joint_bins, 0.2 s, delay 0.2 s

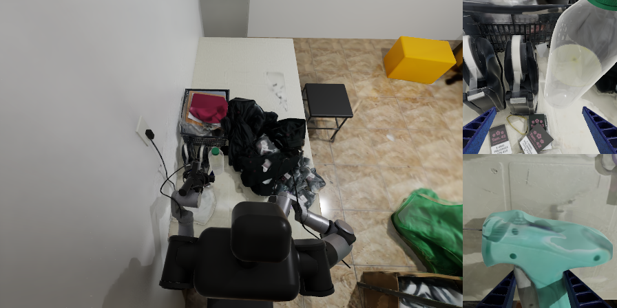R joints -26 -48 43 -134 -48 105 -23, 190 -178 57, 0 0 -100, 5 -100 0, 53. L joints -7 8 8 -136 15 84 93, 431 222 182, 77 -12 -62, -14 -99 2, 103. Camera 8 45 1252, 44 2 -90, 3 -100 0

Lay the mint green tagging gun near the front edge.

105 156 150 148 129 128 153 31 128 128 128 128 128 128 128 255
